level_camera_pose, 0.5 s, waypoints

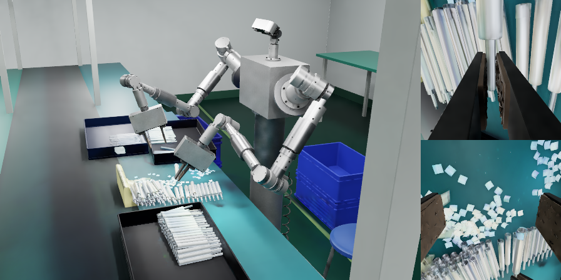R -239 691 1856, 29 96 4, 95 -29 10, 65. L -133 769 1660, -58 81 -6, 81 58 9, 6. Camera 856, 0 34 94, 100 0 0
R440673714529596504595471510065 L467692665442581494581558509006

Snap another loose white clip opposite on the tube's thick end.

R440669713536593505592464511078 L484697653498600499599502514003
